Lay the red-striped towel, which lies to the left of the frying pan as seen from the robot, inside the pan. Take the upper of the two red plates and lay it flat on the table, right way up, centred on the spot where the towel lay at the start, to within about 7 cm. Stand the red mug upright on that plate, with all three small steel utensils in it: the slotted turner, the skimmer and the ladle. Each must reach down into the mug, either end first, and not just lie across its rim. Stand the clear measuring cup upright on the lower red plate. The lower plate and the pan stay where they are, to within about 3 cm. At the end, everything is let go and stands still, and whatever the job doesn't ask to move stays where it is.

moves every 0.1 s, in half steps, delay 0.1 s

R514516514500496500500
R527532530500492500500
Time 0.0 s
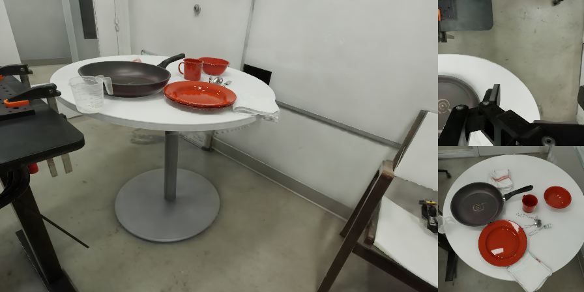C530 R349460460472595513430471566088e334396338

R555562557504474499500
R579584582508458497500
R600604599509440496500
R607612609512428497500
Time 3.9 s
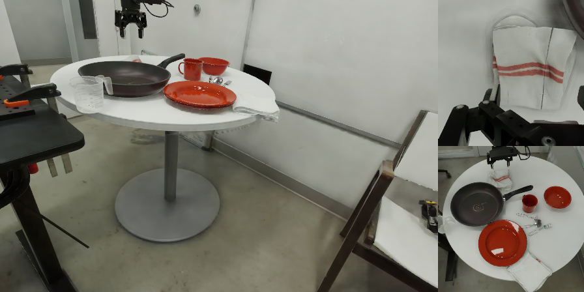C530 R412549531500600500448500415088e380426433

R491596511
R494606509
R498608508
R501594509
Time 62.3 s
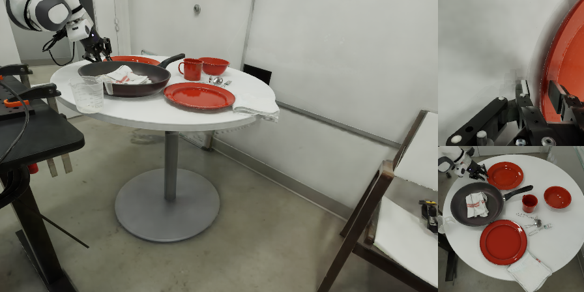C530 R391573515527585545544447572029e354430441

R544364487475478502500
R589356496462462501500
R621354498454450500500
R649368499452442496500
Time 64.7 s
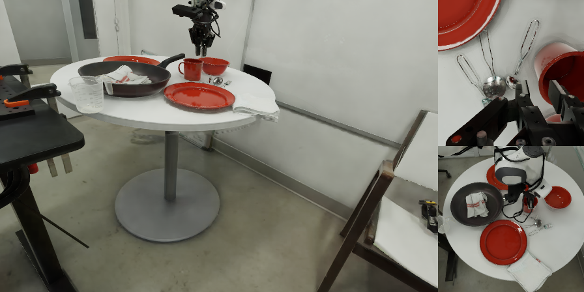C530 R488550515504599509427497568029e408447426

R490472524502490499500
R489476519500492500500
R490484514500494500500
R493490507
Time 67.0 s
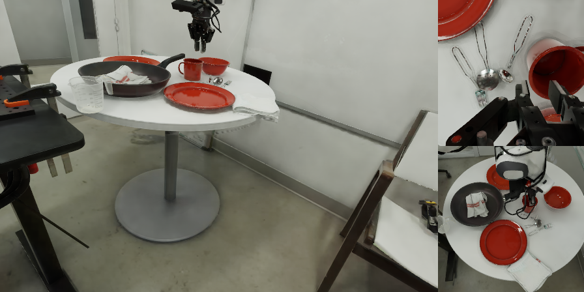C530 R487546518504599510424497565029e407446427

hold
R503530505
R504556507
R505582511
R510598515
R513592520
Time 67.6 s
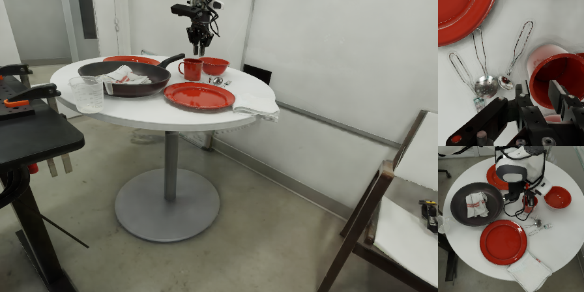C530 R485552517503600509424496565029e407448427

R518576524504500495500
R520548525504500495500
R521526524504500495500
R520512523505500497500
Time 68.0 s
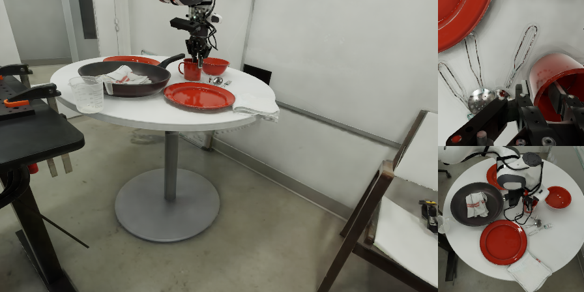C530 R485562517503600508424497565029e408455429

R518508519
R516508516
R513510513
R513508513
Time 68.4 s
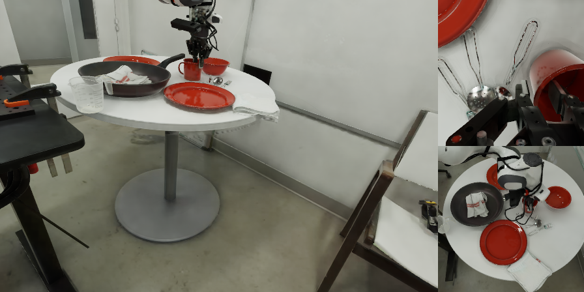C530 R486563518503600509424497565029e408457429

R513502513
R512494511
R508488509
R505490504
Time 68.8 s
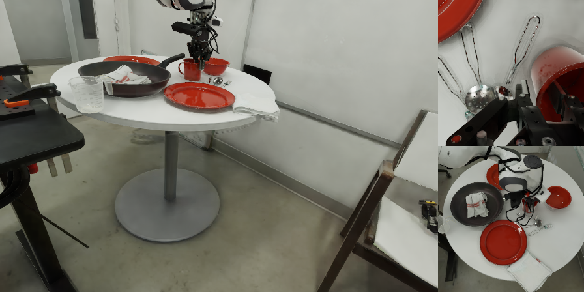C530 R487564520504599510424497565029e408460429

R500492500
R497498495
R494500494
R494502494
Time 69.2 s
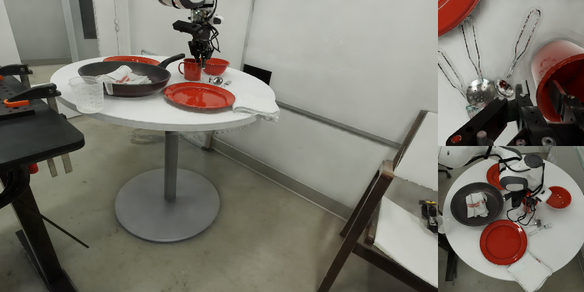C530 R488563520505599511424497565029e409461429

R494500494
R495500496
R496500498
R496500498
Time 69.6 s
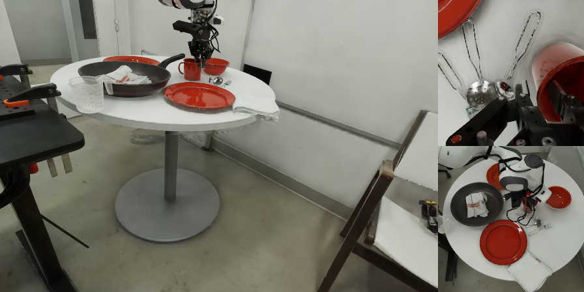C530 R488564520504599510424496565029e409460429

R496500498
R496498498
R497498499
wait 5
R499496498500500500472
R499496498500500500472
R499496498500500500475
R500496500499500498485
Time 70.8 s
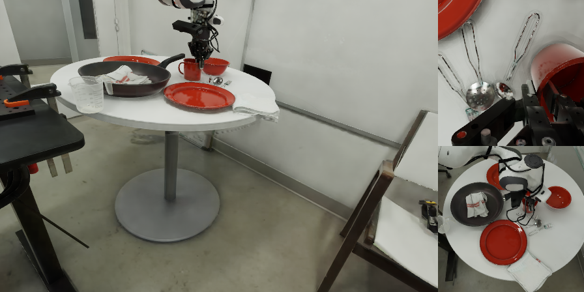C530 R487563520504599510424496565006e409460429

R500496500499500498495
R500496500499500498495
R506484498499500498495
R512474497
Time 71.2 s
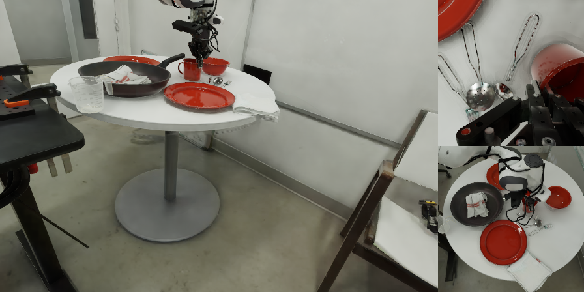C530 R487563520504599510424496565005e409459429

R517460493
R519450489
R514432488
R509416489
